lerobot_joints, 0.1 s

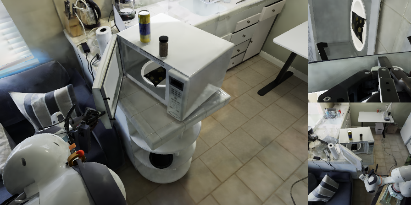R joints 27 -12 6 -148 -90 114 42, 509 89 160, 75 -60 -28, -23 17 -96, 1. Camera -57 -133 864, 66 -2 -75, -3 -100 -1
{"j1.pos": 27.4, "j2.pos": -12.3, "j3.pos": 6.4, "j4.pos": -148.3, "j5.pos": -89.9, "j6.pos": 114.4, "j7.pos": 42.4, "grip.pos": 1}

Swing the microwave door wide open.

{"j1.pos": 29.9, "j2.pos": -3.1, "j3.pos": 9.5, "j4.pos": -138.4, "j5.pos": -86.2, "j6.pos": 108.5, "j7.pos": 42.0, "grip.pos": 0}
